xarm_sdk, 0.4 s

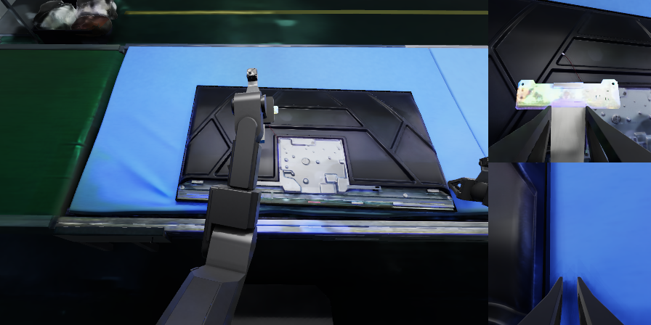R 481 -604 44, 61 4 -79, -7 -99 -10, 15. L 609 64 242, 53 -17 -83, -4 -98 17, 37. Camera 141 98 806, 48 1 -88, 1 -100 0
right.set_servo_cartesian([480.6, -604.3, 44.2, -172.5, -37.3, -8.6])
right.set_gripper_position(127)
left.set_servo_cartesian([609.1, 63.6, 241.5, 168.2, -32.0, 3.9])
left.set_gripper_position(310)

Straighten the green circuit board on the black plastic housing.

right.set_servo_cartesian([480.5, -604.2, 44.2, -172.4, -37.3, -8.5])
right.set_gripper_position(128)
left.set_servo_cartesian([587.2, -34.5, 230.4, 169.3, -31.0, -1.0])
left.set_gripper_position(295)
